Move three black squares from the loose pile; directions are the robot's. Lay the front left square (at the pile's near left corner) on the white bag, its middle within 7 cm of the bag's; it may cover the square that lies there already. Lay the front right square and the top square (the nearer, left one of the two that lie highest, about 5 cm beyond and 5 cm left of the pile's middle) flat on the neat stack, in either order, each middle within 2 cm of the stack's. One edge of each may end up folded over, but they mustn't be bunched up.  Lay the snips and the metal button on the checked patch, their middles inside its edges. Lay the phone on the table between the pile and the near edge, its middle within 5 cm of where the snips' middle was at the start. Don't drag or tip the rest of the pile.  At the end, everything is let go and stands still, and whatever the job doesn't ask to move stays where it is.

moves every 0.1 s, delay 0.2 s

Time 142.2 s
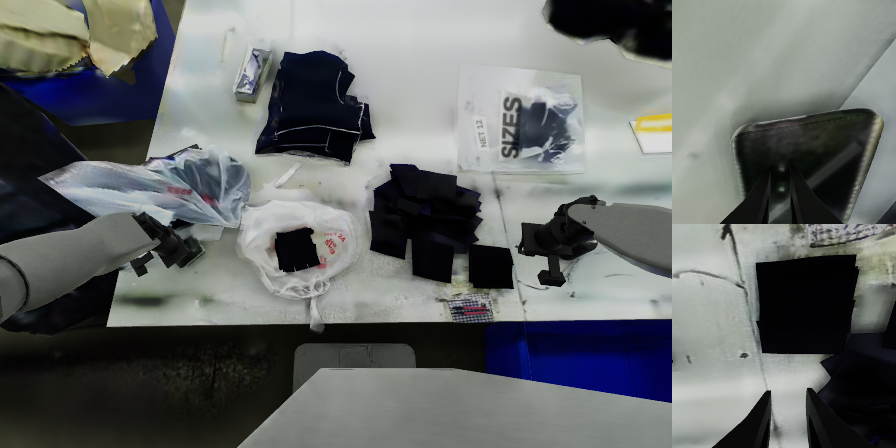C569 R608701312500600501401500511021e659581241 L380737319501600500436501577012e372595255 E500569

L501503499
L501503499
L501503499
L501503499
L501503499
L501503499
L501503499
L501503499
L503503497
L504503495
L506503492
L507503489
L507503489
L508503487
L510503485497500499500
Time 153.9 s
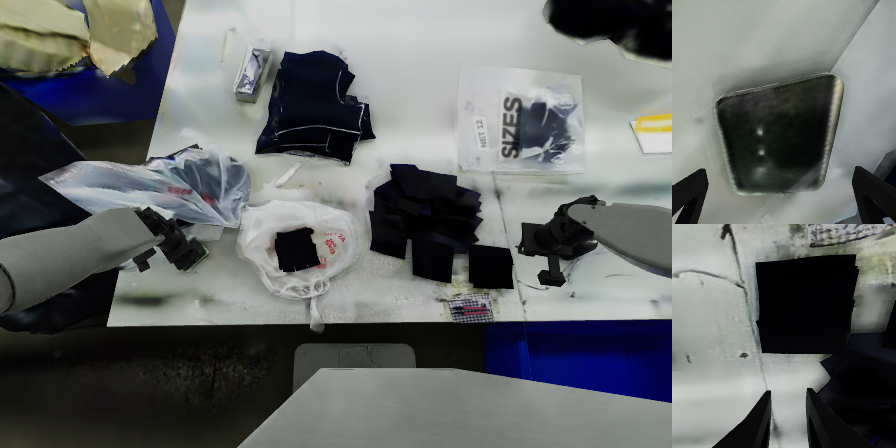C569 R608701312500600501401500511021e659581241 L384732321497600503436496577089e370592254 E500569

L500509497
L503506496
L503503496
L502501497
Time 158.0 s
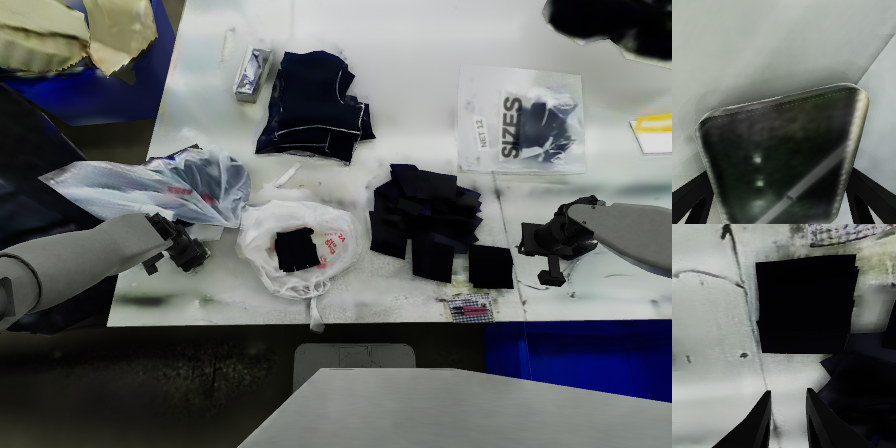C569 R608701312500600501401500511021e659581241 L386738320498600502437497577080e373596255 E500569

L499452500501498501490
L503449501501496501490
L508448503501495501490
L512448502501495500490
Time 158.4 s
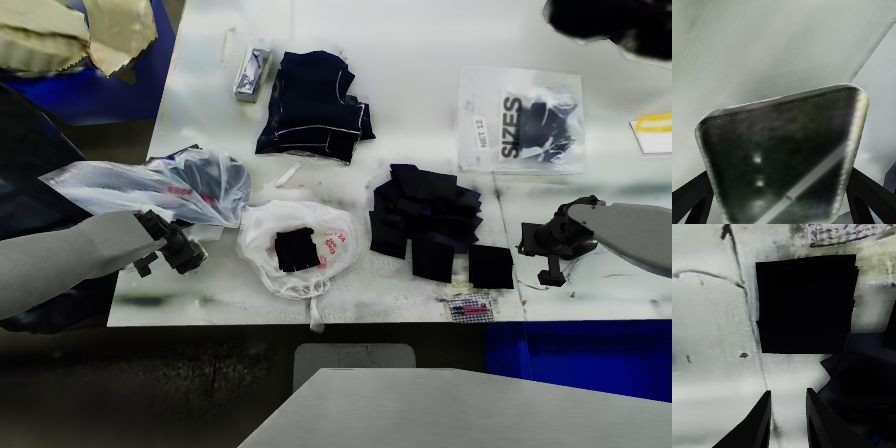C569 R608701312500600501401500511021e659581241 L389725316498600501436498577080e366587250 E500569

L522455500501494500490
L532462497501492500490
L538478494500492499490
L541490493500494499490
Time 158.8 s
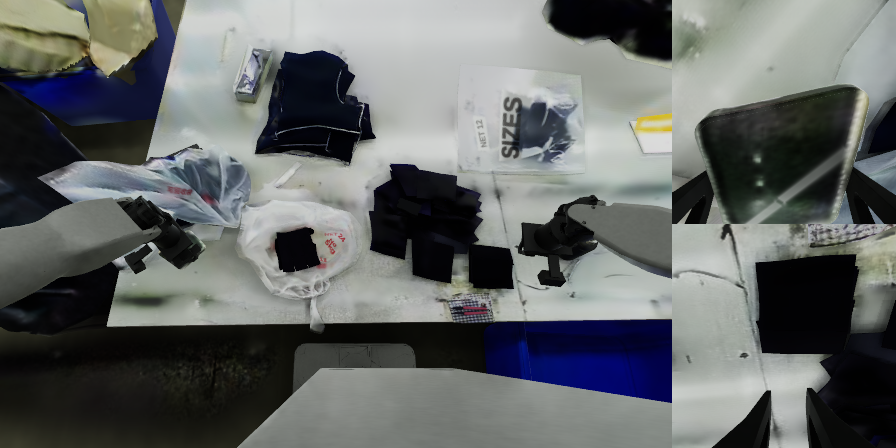C569 R608701312500600501401500511021e659581241 L395707316497600501430497571080e360579245 E500569

L537498490499495500490
L537499490499495500490
L540498492500494499490
L539498495500495499490
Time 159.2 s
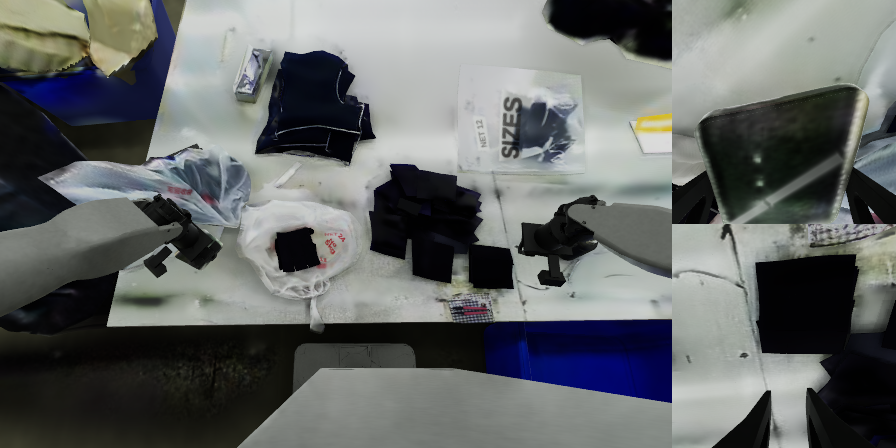C569 R608701312500600501401500511021e659581241 L409703313497600501423497564080e360580245 E500569

L540498493499495499490
L539499492499495500490
L539499492500495499490
L540499491500495499490e510508514
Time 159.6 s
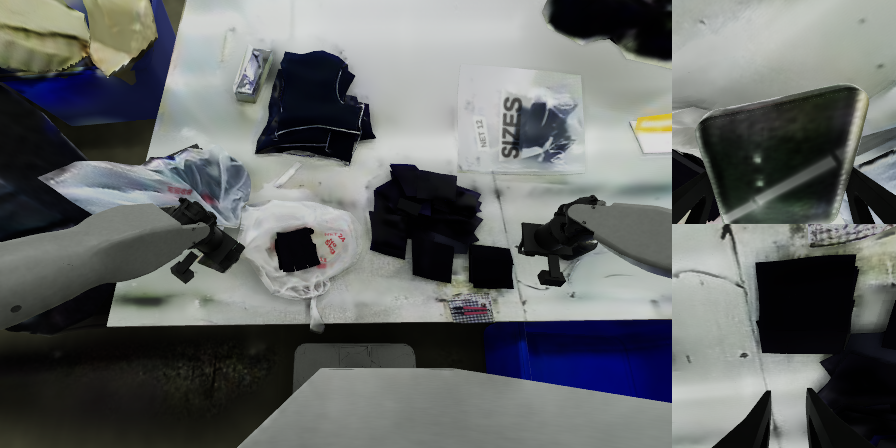C569 R608701312500600501401500511021e659581241 L423702311497600501417497556080e363585246 E500569

L540499491499494499490e511507517
L540496498500495499490
L542493506503495499490
L541496501502495499490
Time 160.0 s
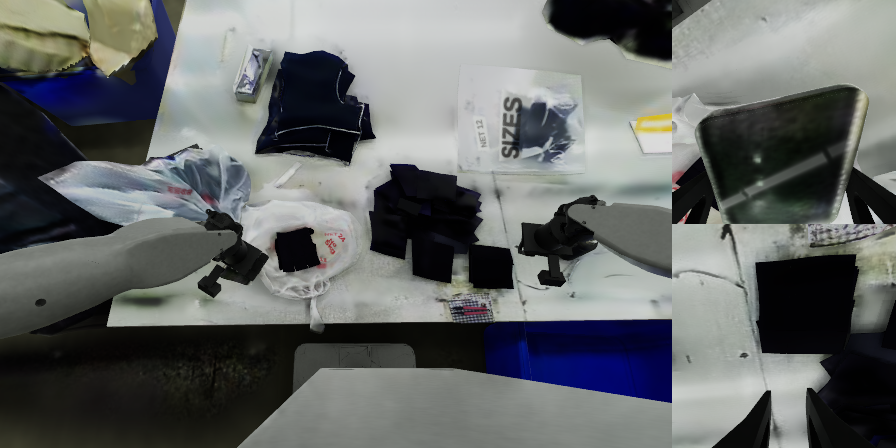C569 R608701312500600501401500511021e659581241 L437704305497600498413499549080e367590249 E500569

L540500493500495499490
L540502490499495499490e516514514
L541501490500495499490e517514515
L540498496501495499490
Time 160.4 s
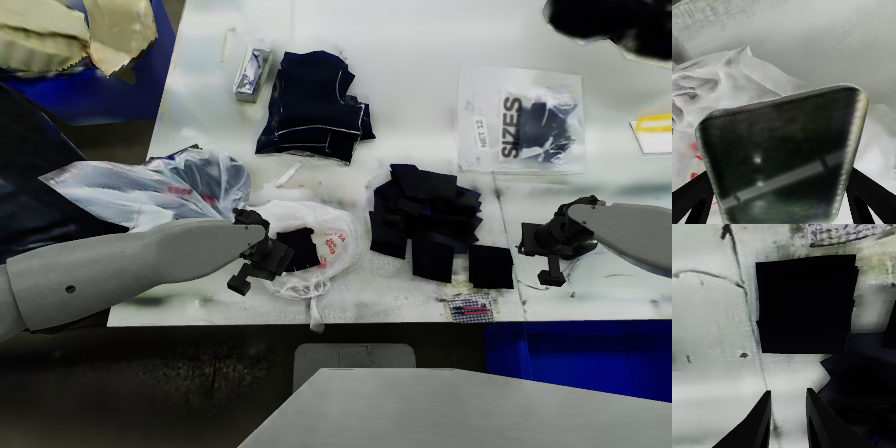C569 R608701312500600501401500511021e659581241 L451703305497600500409498542080e372596254 E500569

L541497500501495499490
L541500495500495499490
L540502492500495499490
L539503490500495500490
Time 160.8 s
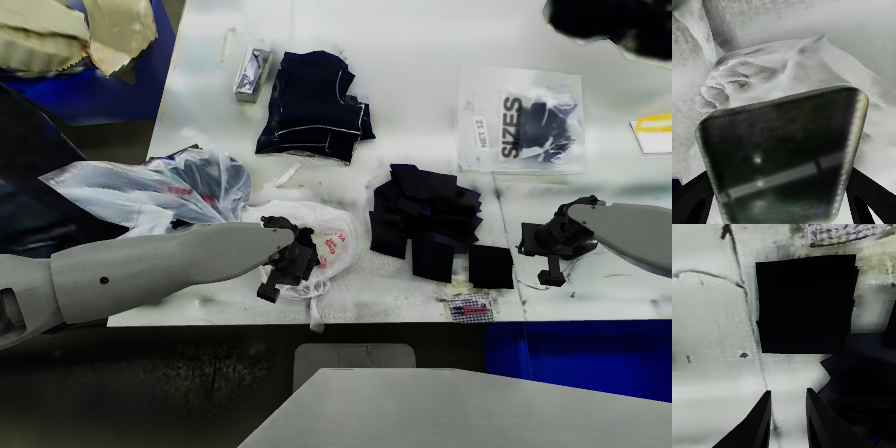C569 R608701312500600501401500511021e659581241 L466703303498600500406498535080e379602259 E500569

L539503493500495500490
L540503494500495499490
L539505494500495499490
L538507493500495500490
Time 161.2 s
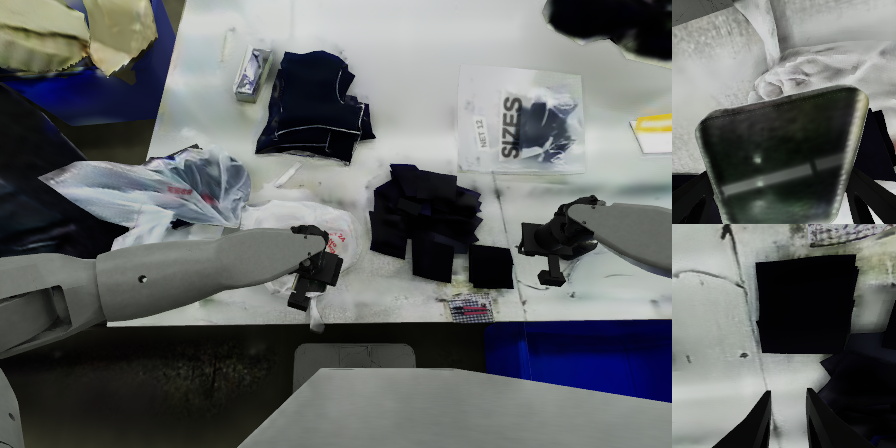C569 R608701312500600501401500511021e659581241 L480705299498600500404498528080e388610261 E500569

L537508492500495500490e528523499
L538510492500496499490e529523499
L537512491500497499490
L534512492500498500490
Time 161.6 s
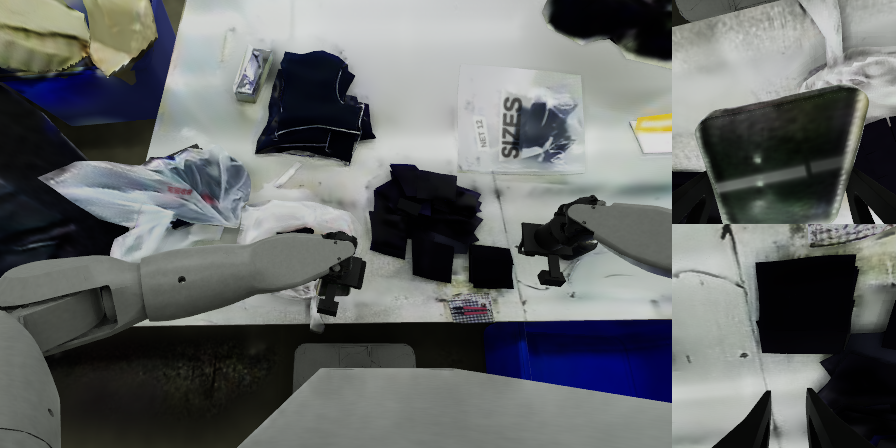C569 R608701312500600501401500511021e659581241 L494708297498600500402498521080e398617263 E500569

L534513493500498500490
L535515494500498500490
L532514494500498500490
L533515492500498500490
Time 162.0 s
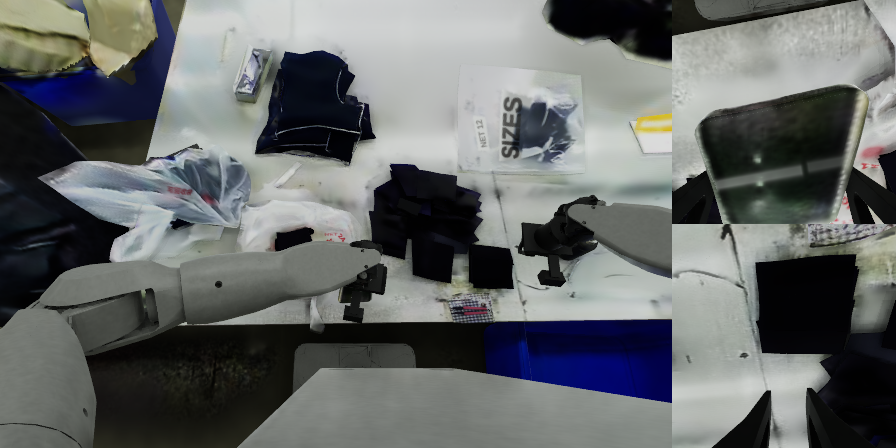C569 R608701312500600501401500511021e659581241 L507713294499600500401499517080e409624263 E500569

L533516493500497500490
L533515493
L534515493500498500490
L533517493500497500490
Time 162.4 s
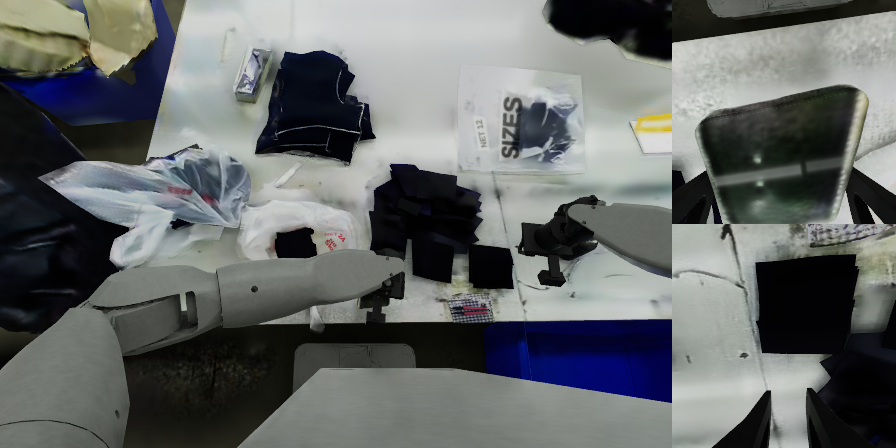C569 R608701312500600501401500511021e659581241 L518720292498600500401498513080e420630263 E500569

L532516493
L526518493
L518518496e523509491
L513516498e519507491
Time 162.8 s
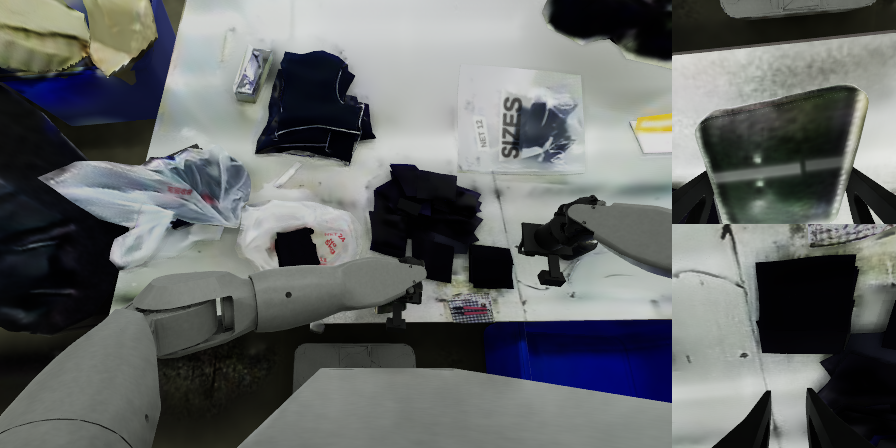C569 R608701312500600501401500511021e659581241 L530727289498600499401499511080e432635261 E500569

L510514496500499500490
L508508497
L505506500
L503506501
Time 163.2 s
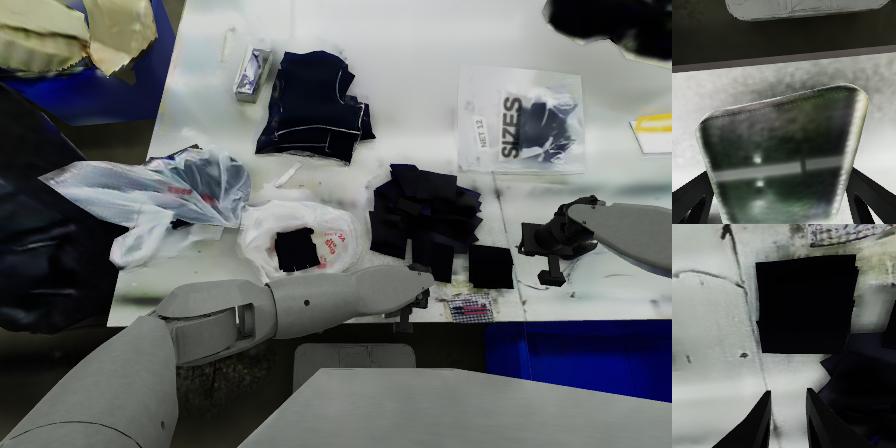C569 R608701312500600501401500511021e659581241 L534734288498600499401498510080e439637259 E500569

L502506501
L500505501
L500505501
L501505500
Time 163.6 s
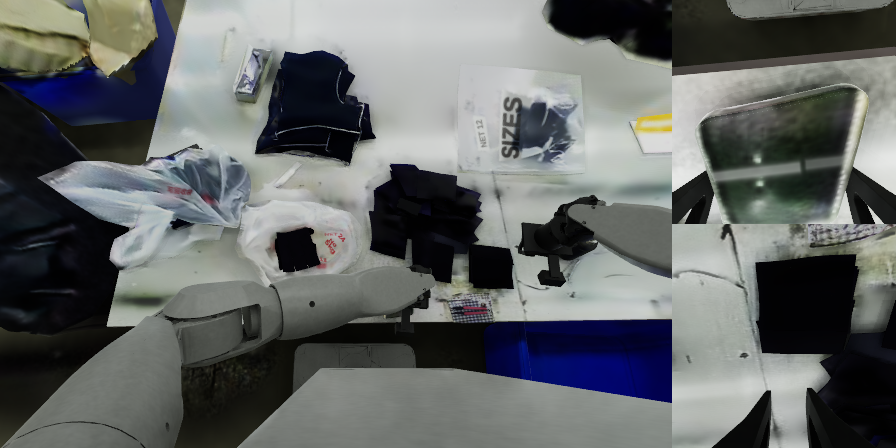C569 R608701312500600501401500511021e659581241 L535737288499600500400499510080e441638258 E500569

L502504500
L502502500
L502500500500500500514
L502499500500500500511
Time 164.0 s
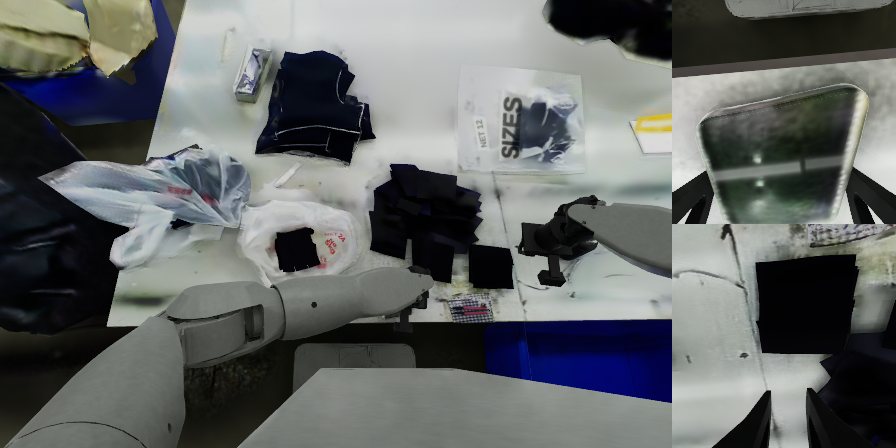C569 R608701312500600501401500511021e659581241 L535739288499600500400499510080e442638258 E500569

L501499500500500500510
hold
hold
hold
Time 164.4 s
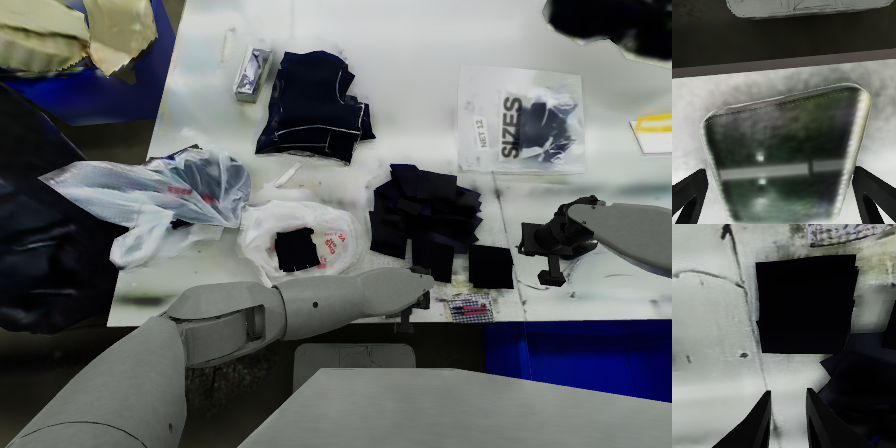C569 R608701312500600501401500511021e659581241 L535739288499600500400499510089e442638258 E500569

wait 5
L500483500
L500466501
L496455503
L485456507
L468462512
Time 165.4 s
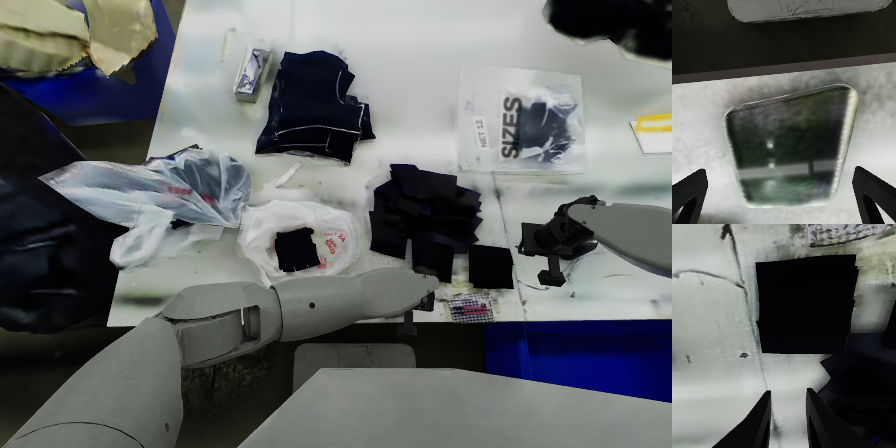C569 R608701312500600501401500511021e659581241 L536731286499600499401499511090e439637258 E500569

L459467512
L453470512
L452471512
L454470513
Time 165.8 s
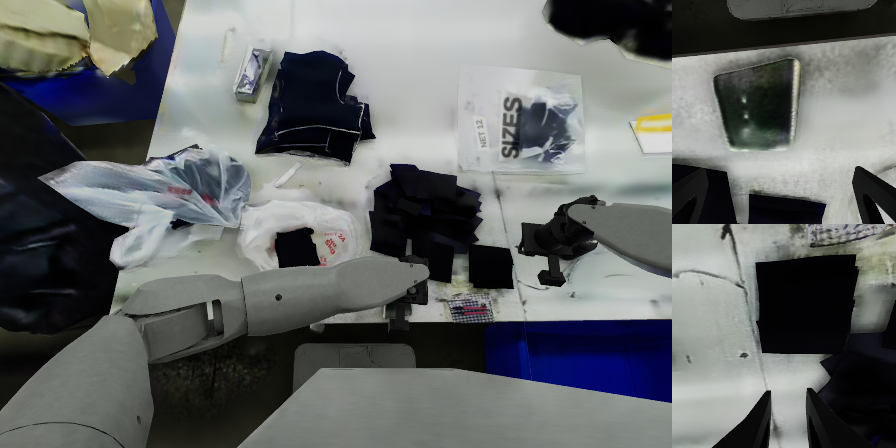C569 R608701312500600501401500511021e659581241 L527717289499600500401499510090e426633260 E500569

L455469513
L454469513
L453469512
L469481508
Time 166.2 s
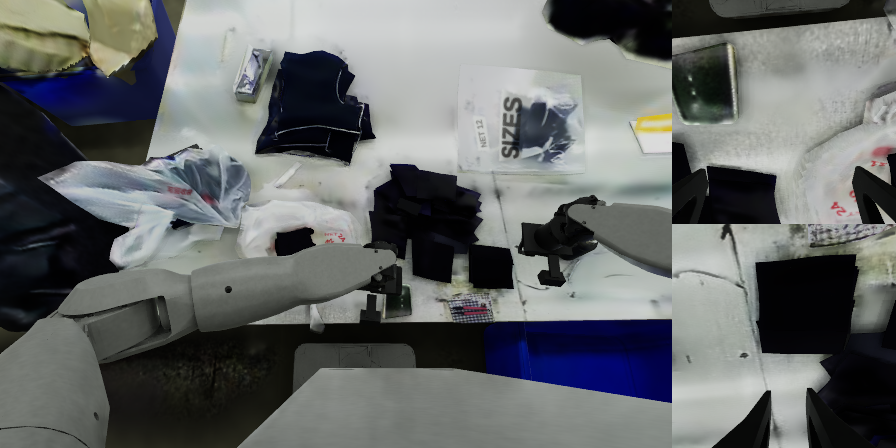C569 R608701312500600501401500511021e659581241 L510706292499600500401499510090e410627260 E500569

L486492505
L499498502
L503498499
L501498499
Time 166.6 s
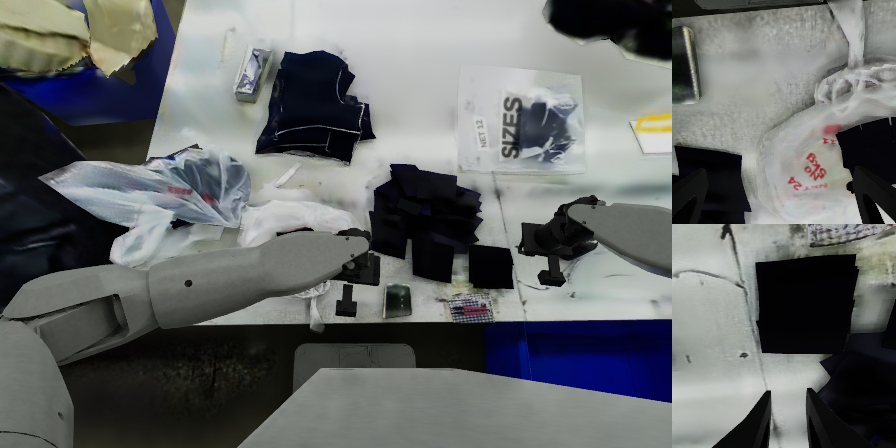C569 R608701312500600501401500511021e659581241 L499700296498600501400498509090e400621260 E500569

hold
hold
hold
hold
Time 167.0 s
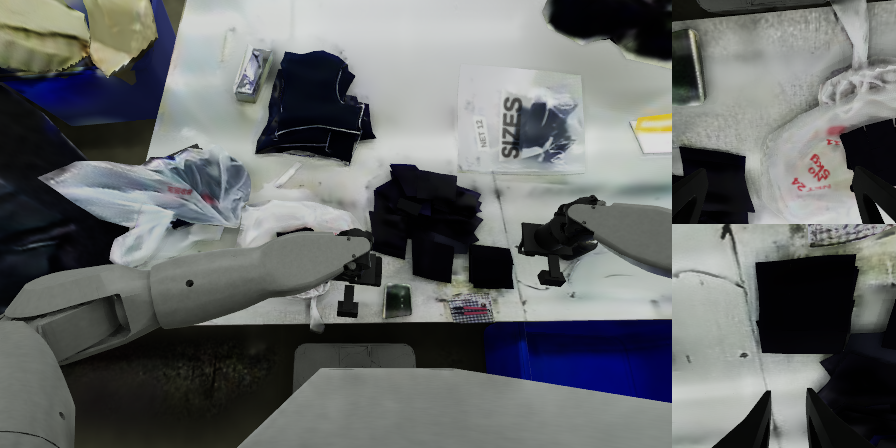C569 R608701312500600501401500511021e659581241 L500699296498600500400498509090e401621260 E500569

hold
hold
hold
hold
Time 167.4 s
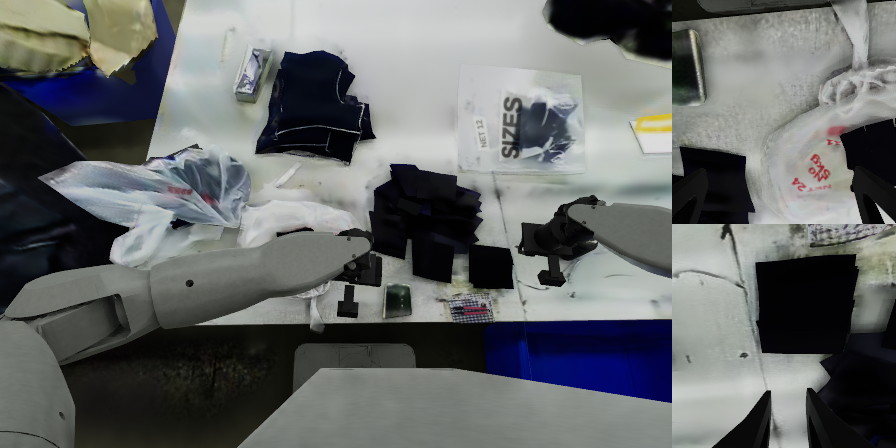C569 R608701312500600501401500511021e659581241 L500699296498600500400498509090e401621260 E500569

hold
hold
hold
hold
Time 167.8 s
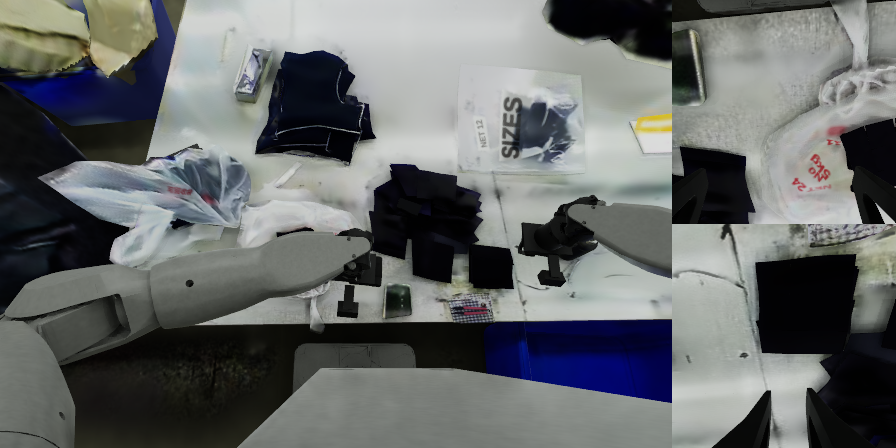C569 R608701312500600501401500511021e659581241 L500699296498600500400498509090e401621260 E500569

hold
hold
